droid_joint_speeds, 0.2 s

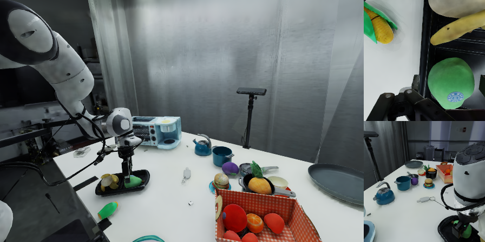R joints 31 17 -1 -130 -7 131 71, 411 220 52, -18 -21 -96, 55 79 -28, 80. Camera 144 -400 515, 71 65 -29, 66 -75 -7

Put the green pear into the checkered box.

[0.00, 0.03, -0.01, -0.03, -0.01, 0.06, 0.00, 0.09]
